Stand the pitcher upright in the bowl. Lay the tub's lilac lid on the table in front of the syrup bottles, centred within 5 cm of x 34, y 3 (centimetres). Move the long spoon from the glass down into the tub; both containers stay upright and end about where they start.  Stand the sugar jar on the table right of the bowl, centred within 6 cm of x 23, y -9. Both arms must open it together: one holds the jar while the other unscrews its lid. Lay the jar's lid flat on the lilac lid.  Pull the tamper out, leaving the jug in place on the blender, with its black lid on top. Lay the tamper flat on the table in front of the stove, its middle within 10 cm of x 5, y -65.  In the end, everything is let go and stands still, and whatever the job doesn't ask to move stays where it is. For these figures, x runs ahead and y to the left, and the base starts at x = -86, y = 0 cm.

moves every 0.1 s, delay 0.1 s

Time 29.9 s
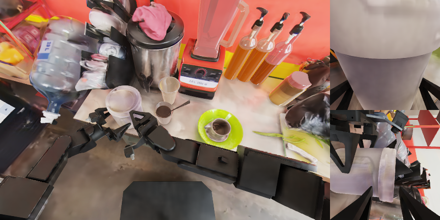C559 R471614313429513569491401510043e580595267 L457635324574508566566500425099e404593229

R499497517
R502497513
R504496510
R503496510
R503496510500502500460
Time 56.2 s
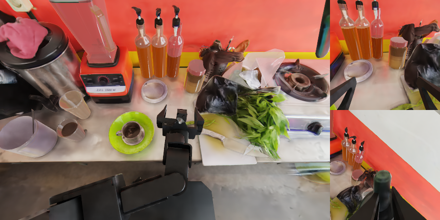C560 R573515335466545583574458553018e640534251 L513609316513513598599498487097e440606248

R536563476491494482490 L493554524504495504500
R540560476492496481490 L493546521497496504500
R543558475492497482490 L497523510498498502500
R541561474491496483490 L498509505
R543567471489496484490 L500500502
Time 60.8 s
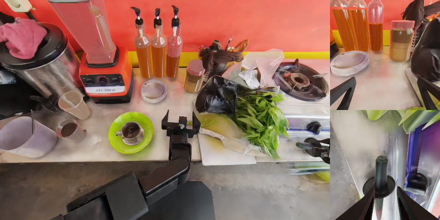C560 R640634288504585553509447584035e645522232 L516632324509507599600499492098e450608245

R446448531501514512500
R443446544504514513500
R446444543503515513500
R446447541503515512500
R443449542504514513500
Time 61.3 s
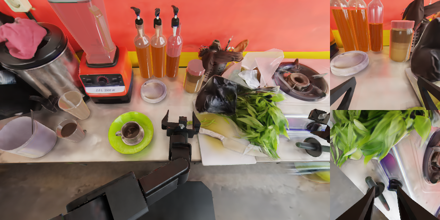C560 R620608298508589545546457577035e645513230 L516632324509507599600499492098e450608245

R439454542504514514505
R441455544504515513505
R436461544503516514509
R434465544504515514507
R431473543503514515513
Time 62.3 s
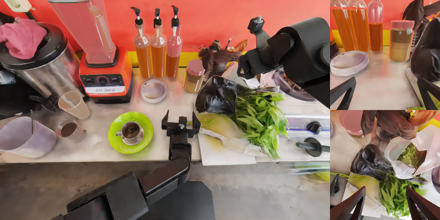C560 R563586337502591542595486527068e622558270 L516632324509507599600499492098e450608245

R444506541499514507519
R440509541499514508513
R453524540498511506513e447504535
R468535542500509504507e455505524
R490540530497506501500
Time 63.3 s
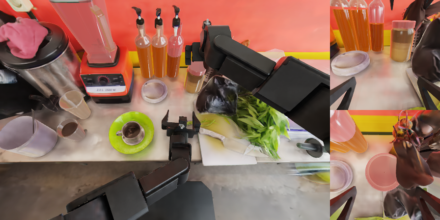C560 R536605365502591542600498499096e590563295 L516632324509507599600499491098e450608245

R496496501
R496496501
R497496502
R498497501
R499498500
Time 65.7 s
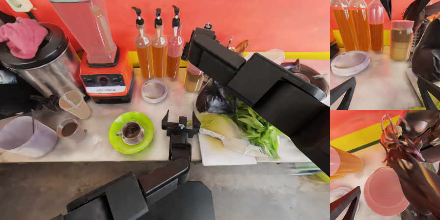C560 R535612374513590542594503465082e574566299 L516632324509507599600499491098e450608245

R503515491497500498460e500505496
R503515491497499498460
R502514491497499498471
R502514490497499499491
R502514490497499499500
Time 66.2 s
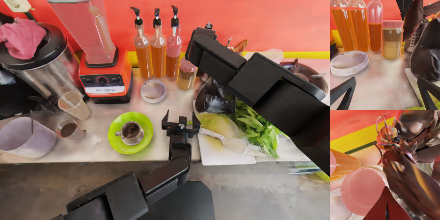C560 R536612374514590542594502465000e574566299 L516632324509507599600499491098e450608245

R502514490497499499500
R500514491497499499500
R500514491497499499500
R501514490497500499500
R502514491497500499500
R501514491497500499500
R502514491497500499500
R502514491497500499500
R502514491497500499500
R502514491497500499500
R502514491497500499500
R502514491497500499500
R502514491497500499500
R502514491497500499500
R502514491497500499500
R501500493497500499500
R501486495497500499500
R496481498499496498522
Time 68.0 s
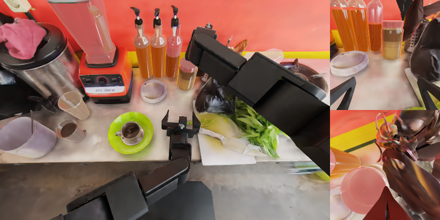C560 R535612372513592538594502465000e574566299 L516632324509507599600499491098e450608245

R493477503502494498522
R492481503503494498540
R492481506504493499527
R491485504503493499539
R492487503503494499527e503487506
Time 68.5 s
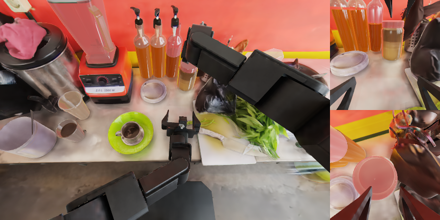C560 R530610370510593536596500473051e574563300 L516632324509507599600499491098e450608245

R491486503503494499539e503486506
R492483504504493498527
R497486505504496499514
R501489505503498499500
R504490505
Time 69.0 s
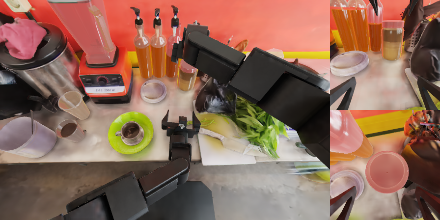C560 R525609369507593537598500482096e574561302 L516632324509507599600499491098e450608245

R505490506
R504490506
R504490505
R503491504
R502494503
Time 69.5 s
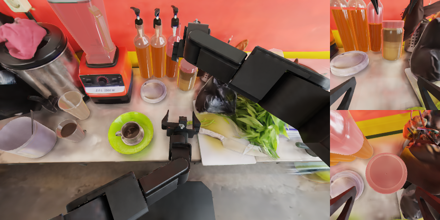C560 R526607369507592538598500482096e575561302 L516632324509507599600499491098e450608245

R501497502
R500498501
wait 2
R502510505
R504521508
R506531507497502501500
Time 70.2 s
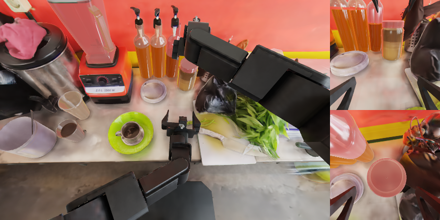C560 R526606371507590542599499485096e575560302 L516632324509507599600499491098e450608245

R502535505496503502500
R498531498495502502500
R497523494495502502500
R498513496497502502500
R497510495497501502500
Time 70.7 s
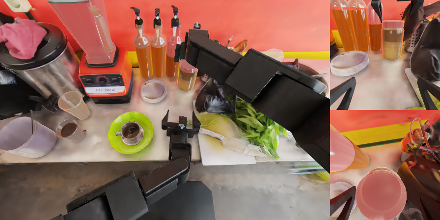C560 R529614377509590543599498483096e572563301 L516632324509507599600499491098e450608245

R496510494497500502500
R496510494497501502500
R497510494497501502500
R496510494497501502500
R497507495498501501460
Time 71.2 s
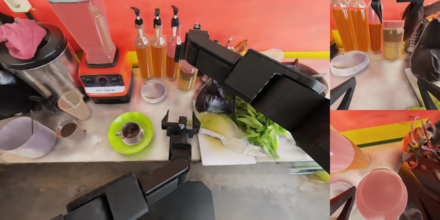C560 R529615376509590542599498483096e572563301 L516632324509507599600499491098e450608245

R497504497498500501460
R500502498499500501460
R502502499499501500460
R501502498499500500460
R501502499499500500460
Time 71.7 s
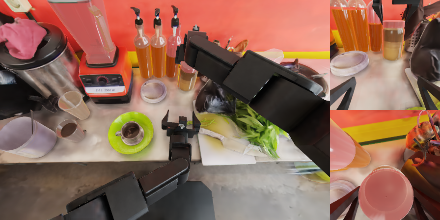C560 R528616376508591541599499483080e571564301 L516632324509507599600499491098e450608245

R501502498
R502502499
R501502499
R501502498
R501502499
R501501499
R501501499
R501501499
R501501499
R501501499
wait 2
R501501499
R496489494
R491477490
R480472479502496500490
R474470471505494500490
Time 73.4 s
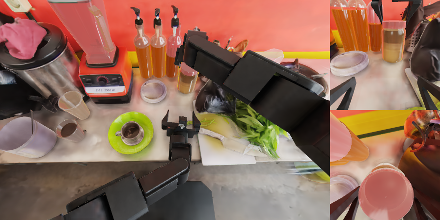C560 R527616370508594534598499479080e572564301 L516632324509507599600499491098e450608245

R472474463507492500490
R472477460508491500490
R479482455507491500490
R487485452506492501490
R493492463506493501490
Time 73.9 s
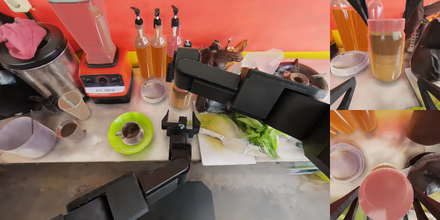C560 R518614346507594534599498485080e575567298 L516632324509507599600499491098e450608245

R494497474506493501490e508501496
R495500489506496501490e503503497
R495503497503497501490
R497499503503498501490
R498500500
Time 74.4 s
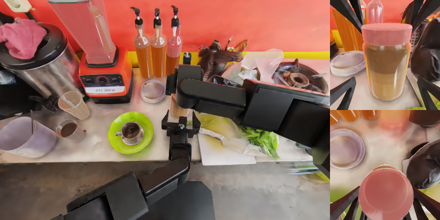C560 R517616338505591540599499490080e578569296 L516632324509507599600499491098e450608245

R498499498
R497499498
R497499498
R498499498
R498499498
R498499498
R498499498
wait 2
L501503512
L501507523
L499509529
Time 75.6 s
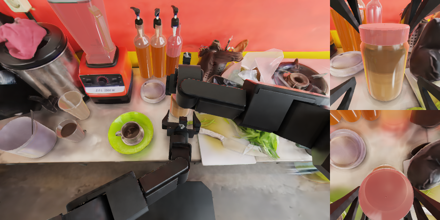C560 R517616338504591540600500490080e578569295 L516633326510506599600499490098e451608246

L500506529
L506503523
L506503521
L502502514
L501500507
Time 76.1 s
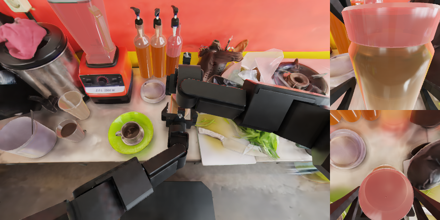C560 R517616338504591540600500490080e578569295 L516636337509506599600501491098e453606252

L503500502
L503499501
L503499501
L504499501
L503499502500499499460
L502499501500500500460
L499499502500500500460
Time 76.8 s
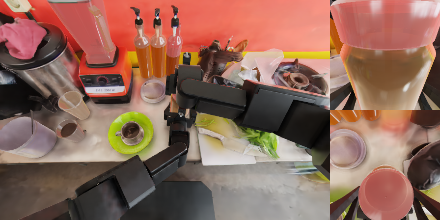C560 R517616338504591541600500491080e578569295 L517636337509506599600500491084e455606253

L499498502501500500460
L499498502501500500460
L498499502500500500460
L498499502
L499498501
L499498501
L500498501
L500498501
L500498501
L500498501
L500498501
L500498501
L500498501
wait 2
L500498501
R501499500500496500490 L500499501
R503498500500492500490 L500500500
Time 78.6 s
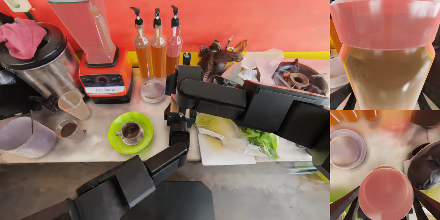C560 R517616338504591541600500492080e579569295 L517636338509506599600500491083e455606253

R505498500500486500490
R506497501500481500490
R507498501500478500490
R508497502499475500490
R507498502499474500490
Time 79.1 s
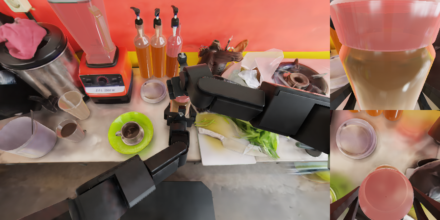C560 R516616338488591540596500528080e589568292 L517636338509506599600500491083e455606254

R507497504500474499490
R507496505500474498490 Le499498505
R506497505500474498490 Le499497506
R506497506500474498490 L502500500
R505497507500474498490
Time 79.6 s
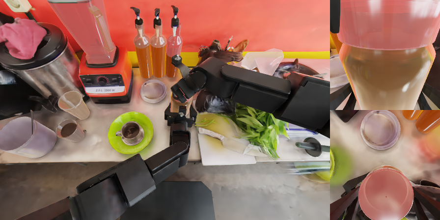C560 R516616337471591530573501568080e599562290 L517636338508506599600499492083e455605255

R503497507501474498490
R503497508501474498490e499481510
R504497508500474499490e495482512
R503498510501475499490
R502498508501481498490
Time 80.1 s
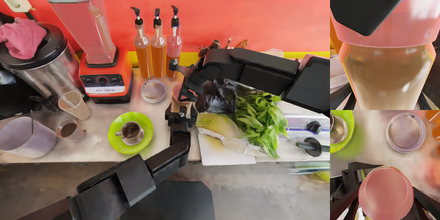C560 R516616336459591509524501597080e601552294 L518636337509506599600499491083e455605255

R501498505501486498490
R501491503502492498490
R500484501502498498490
R500477501
R498472499 Le499497506
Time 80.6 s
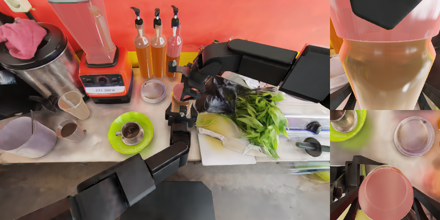C560 R516614336461592503508500600080e599548297 L518636337510506599600499490083e455605255

R497478501501498502490 Le499497506
R499487505
R503491509 L501501495
R503491510 L503501495
R503491510 L504500496
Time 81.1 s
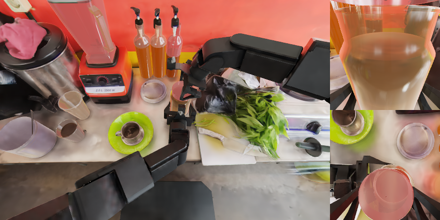C560 R515610334460591501505501600080e599546298 L517636339509507599600499491083e454604257

R503491509 L503499497
R503494507 L503499498
R502494506 L503498498
R501495505 L503498498
R500497503 L502498499
L502498499
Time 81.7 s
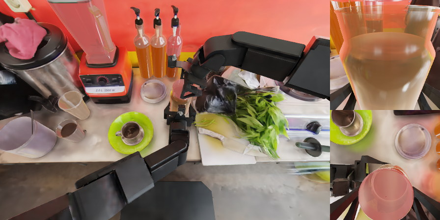C560 R515609335459591502506500600080e600545298 L516636339509506599600500491083e454604257

L502498499
L501498500
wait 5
R486498511500504500490 L500499500500500500517
R473497522500508500490 L500499500500500500517
R456498530500510500490 L501500500500500500515
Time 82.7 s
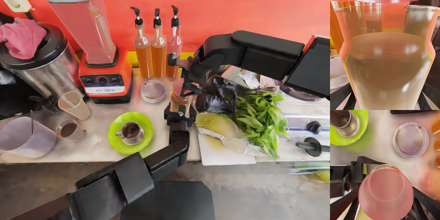C560 R514609338460592504511500599080e597545299 L517636338509506599600499491089e454605256

R448499533500511500490 L498505500
R453514534500512500490 L496502487
R460527533500512500490 L495498474
R469541529499512499490 L498489461
R473548525499511498490e445521501 L497487457
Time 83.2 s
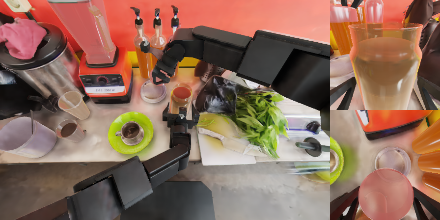C560 R491612355460591513530499596080e573548307 L517633333508506600600500492098e452605254

R483558513498508498490e451525496 L497475461
R489563503497506499490 L499466465
R501556501498504497490 L500465472
R506548499498502496490 L501471475
R506537495498501496490 L499485485
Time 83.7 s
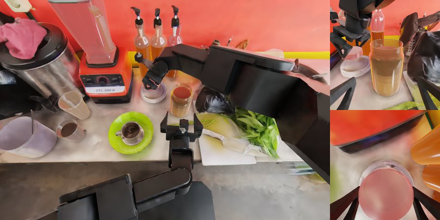C560 R483633363460590518539499592080e552555307 L515621316508506600600500492098e446607248

R505528494498501497490 L500496493
R501517493 L497502498
R501512493 L497503498e499501493
R498510491 L497503498e499501493
R498509491 L496504498
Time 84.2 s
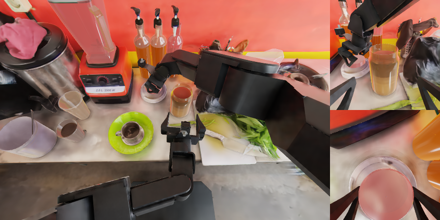C560 R485640364462591518541499591080e546556306 L516618313510505599600499490098e445607248

R497509490 L497501501
R497509490 L498500502
R496507492 L498500502
R497503496
R498499499
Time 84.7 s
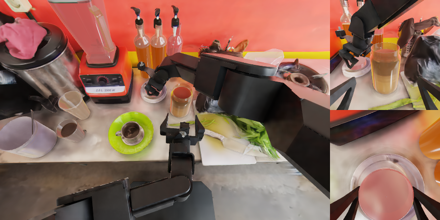C560 R484642362462591516540500592080e546557305 L515618313509506599600499491098e444607246

hold
R502500501
R502500501
R502500500
R502500500
hold
R500500500500500500516
R500500500500500500516
R500500500500500500514
